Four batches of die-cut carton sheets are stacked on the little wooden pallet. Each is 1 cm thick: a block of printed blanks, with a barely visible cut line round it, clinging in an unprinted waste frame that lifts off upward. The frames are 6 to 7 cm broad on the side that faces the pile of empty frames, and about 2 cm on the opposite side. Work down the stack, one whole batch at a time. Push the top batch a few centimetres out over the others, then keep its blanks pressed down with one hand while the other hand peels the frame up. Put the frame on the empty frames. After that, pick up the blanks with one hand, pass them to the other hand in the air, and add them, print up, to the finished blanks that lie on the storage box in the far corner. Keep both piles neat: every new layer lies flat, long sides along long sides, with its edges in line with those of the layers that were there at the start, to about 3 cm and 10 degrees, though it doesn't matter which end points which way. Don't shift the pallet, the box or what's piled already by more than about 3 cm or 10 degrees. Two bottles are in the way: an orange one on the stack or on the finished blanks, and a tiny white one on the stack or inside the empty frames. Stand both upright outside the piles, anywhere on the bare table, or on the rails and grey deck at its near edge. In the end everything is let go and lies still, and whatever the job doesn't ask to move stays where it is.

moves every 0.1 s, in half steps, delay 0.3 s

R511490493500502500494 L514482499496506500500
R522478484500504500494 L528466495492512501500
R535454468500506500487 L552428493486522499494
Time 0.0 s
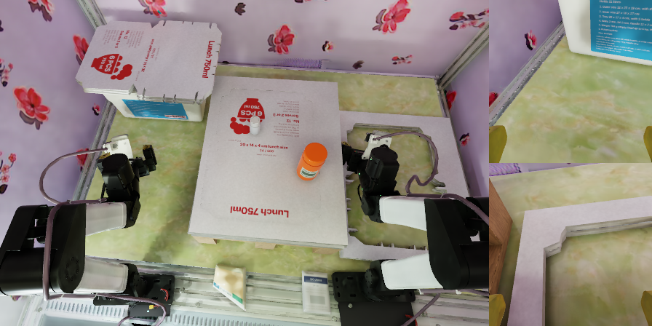C564 R582685356515546588598503482093 L408683351467542584594511531093

R548428455502510500490 L572398496482530500494
R532404442496500498495 L586388495474538503493
R511402430486490497500 L589404485464540504500
R492402424478482498500 L589430470454540505493
R484396425474480499500 L591440462452540505495
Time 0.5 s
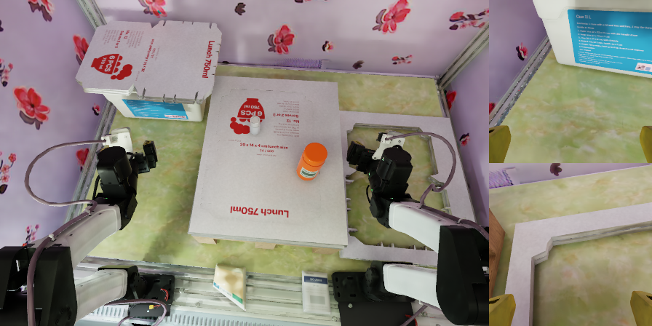C564 R588676352519543588597504477078 L415669351475544586597511523087

R479404420470478497500 L598442461452542505493
R475412414468478497500 L604440461456544505500
R465434417468476499500 L601454465460540506494
R456448422472476499500 L595480470462534506500
R450458429474476499500 L585500471465528508500
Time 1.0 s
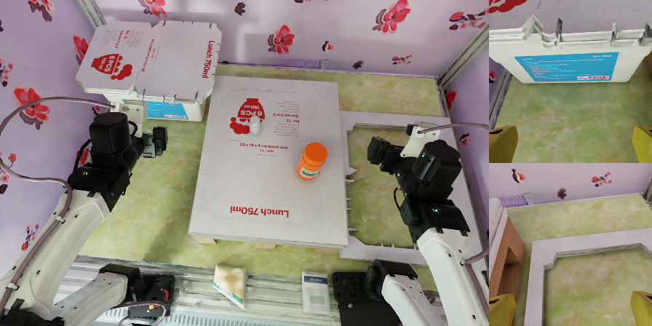C564 R588650342513546588599502484078 L434648350495558581599514496077

R443468436480472498500 L584502477468526505500
R434466443486466497500 L585494483474524503500
R432468447490464497500 L585490489478522502500
R426470451494462497500 L587492489478520500494
R423470456496462498500 L590494491478518500494
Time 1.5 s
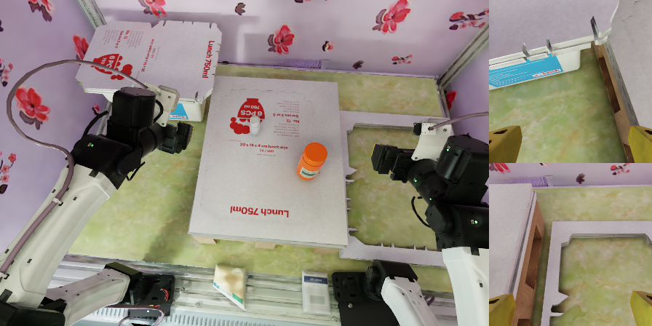C564 R581639331502558582600500497078 L453642348510572569595514472072

R421472456498462498500 L588494491480518500500
R423468458498464498500 L588496491480518500500
R425466458500464498500 L587496489478518498500
R430466461500468498500 L585496489478518498500
R459474472500482498500 L557498488482512500500
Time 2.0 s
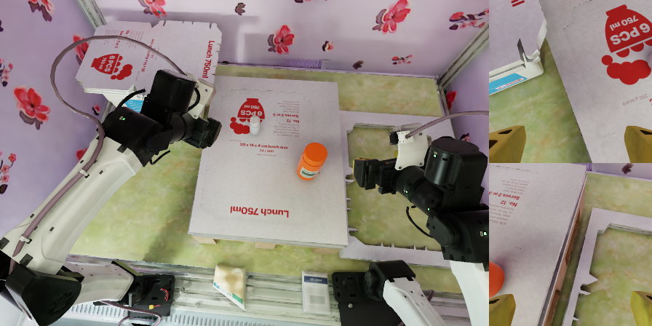C564 R565637324483563576598500522078 L472641348518579559589512456066

R467476477500486498505 L549500485484510500494
R474476481500490500505 L545500485484510500494
R470476481500490500500 L551498491486510499500
R472476485500490500500 L549500489486510499500
R481478488502494500500 L539504488486508501500
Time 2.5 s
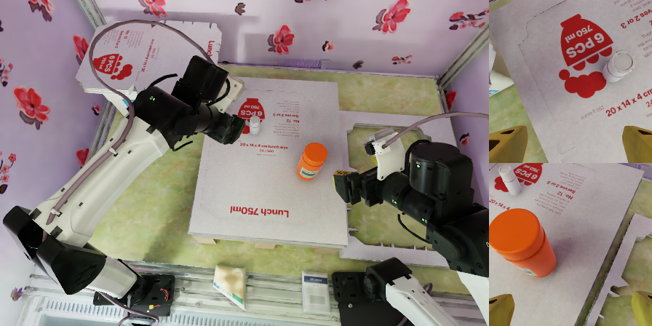C564 R551634317467564569590500543081 L486640349524583550584508447062

R489478491502498500500 L531502487486506501500
R491478493504500500500 L525502487488506501500
R493478495504500500500 L521504488488504499500
R493478495504500500500 L521504488490504499500
R496478496504500500500 L523504490490504501500
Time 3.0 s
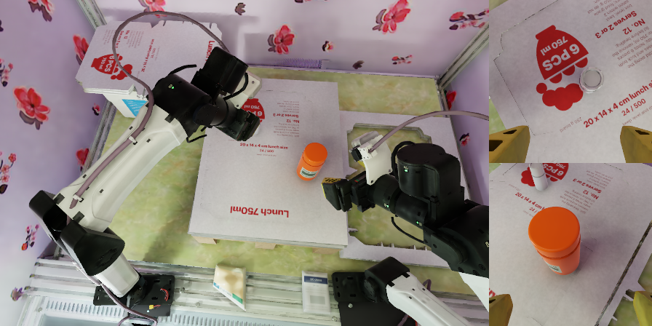C564 R544633314460566564585501552082 L494639349527585545581505441061

R494476497504500500500 L525502489490506501500
R500478498 L519502490492504501500
R504478498 L511504489492502501500
R508480499504504502500 L505504487492502501500
R508478499504504502500 L505504489494502501500
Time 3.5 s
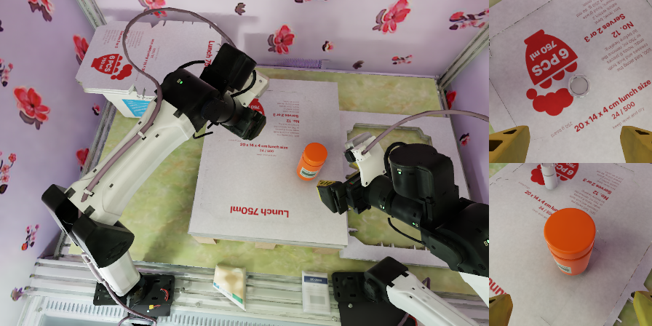C564 R541633313458566562583501555082 L498639349528586542579504439061

R508478499504504502500 L505502491
R506478499504504502500 L505504493
R506482501 L505502493
R506490501 L504504496
R504498500 L502502496
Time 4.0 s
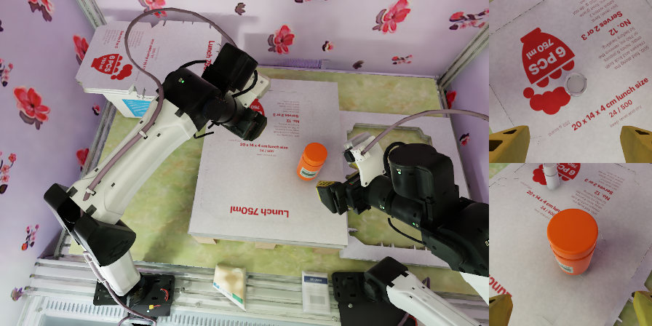C564 R541632313458566562583501555083 L498639348528587540579503439061

hold
hold
hold
hold
hold
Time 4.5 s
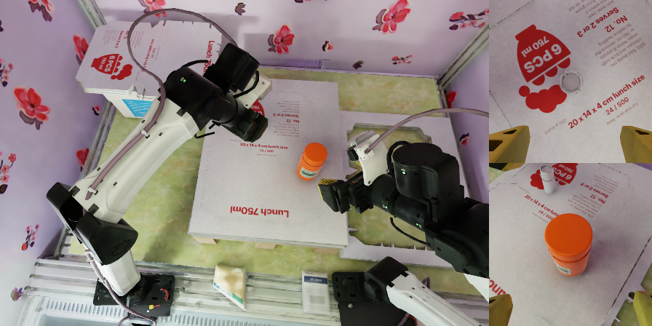C564 R542631313459566564584500554083 L499640347528588539578502438061

R488518515 L508526515
R477536531 L515552529500498500500
R479534530 L515550529
R472546541 L518558532
R469544546 L518554536
R467544550506498503500 L520554538506498495500
R467540548506498503500 L522556540506498495500
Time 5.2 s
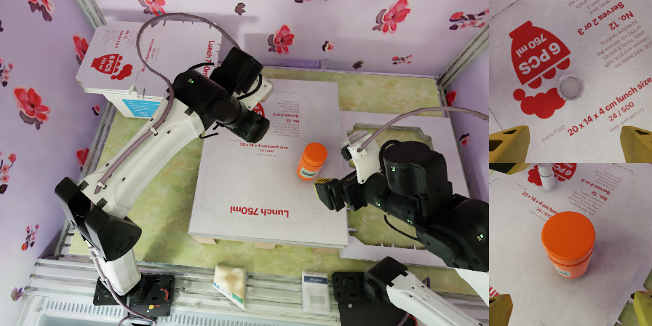C564 R541635315460567562584500554083 L500645349526589537579502438061

R469530546509498505500 L518546534506498495500
R471526545509498505500 L515534531506498495500
R476522537507500505500 L508520523506498495500
R479520530506498503500 L506514519506498495500
R486512520506498503460 L502512516504498496460
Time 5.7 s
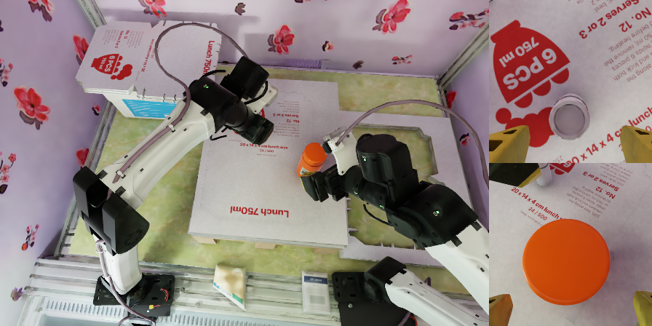C564 R536643322461569561584500554083 L503654353526589536579502438061

R489510513504498504460 L501514512504498498460
R493510509504498502478 L499514510502498498476
R493512509502500502492 L499514510502498498492
R493510509502500502492 L499512510502498498493
R495510509502500502492 L501512506502500500493
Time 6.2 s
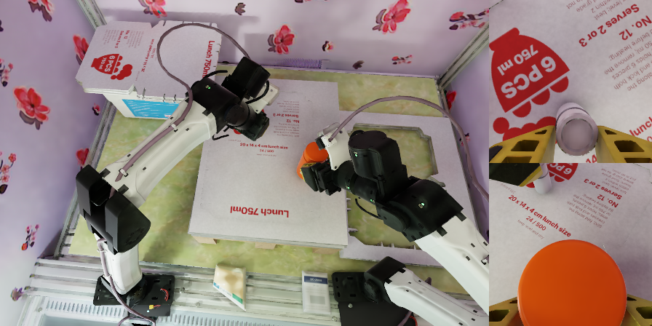C564 R534645325460567562584500554051 L504654354527588538579502438025

R495488507 L500490504
R496466504 L500468504
R498444502 L500446504
R498422500 L496426502
R502432496 L491442495
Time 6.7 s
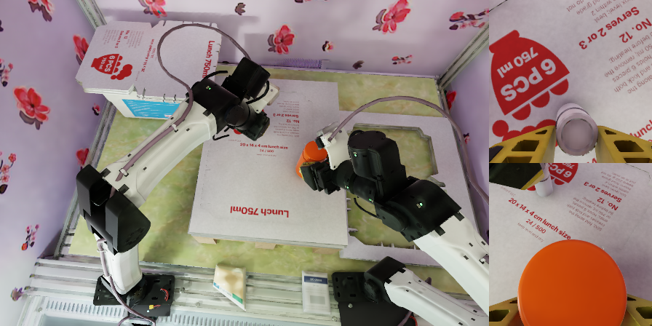C564 R533645326459566563584500554051 L504654355528588538579502439025

R503458492 L487468487
R507488489 L484498484493500507490
R507494489 L485502488493500507490
R505490491 L489498493
R503486494 L491494495
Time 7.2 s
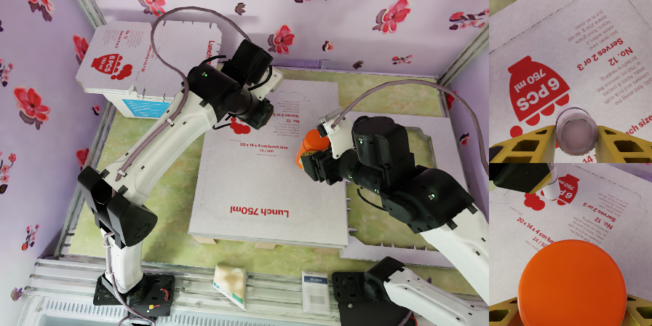C564 R532636328459565564584500554051 L506645356530586541579502438025

R502484496 L494490497
R500484498 L494492499
R500492498 L496496498
L498498500
hold
